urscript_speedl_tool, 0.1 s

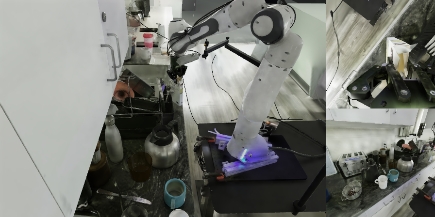R 88 661 1103, 6 100 -7, -80 1 -60, 28. Camera 993, 0 62 79, 100 0 0

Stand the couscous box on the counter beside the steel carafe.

speedl(in_tool([0.005, -0.011, -0.070, 0.00, 0.00, 0.00]), a=5)
rq_move(176)
